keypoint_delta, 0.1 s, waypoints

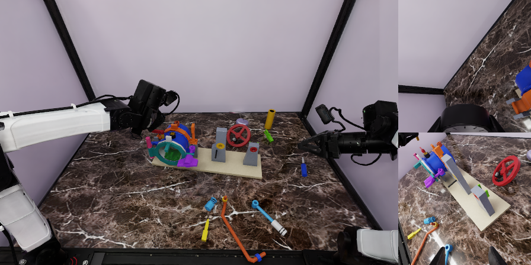R 311 417 429, -75 47 46, 65 39 66, 42. L -180 393 589, -10 45 88, 57 75 -32, 45. Camera 634, -1 65 76, 100 2 0

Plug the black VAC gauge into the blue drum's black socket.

R500499501497501495503504501 L534508467500427533544501499
